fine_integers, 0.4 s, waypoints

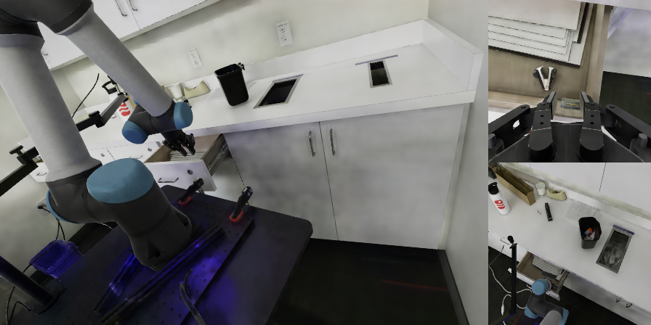R 363 273 -30, 25 10 -96, 35 -94 0, 33. Camera -154 -511 371, 62 60 -51, 52 -80 -30
36343,27286,-3047,-30138,-5410,-4127,3305

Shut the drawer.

29437,20271,-3349,-29754,-5360,-5715,98
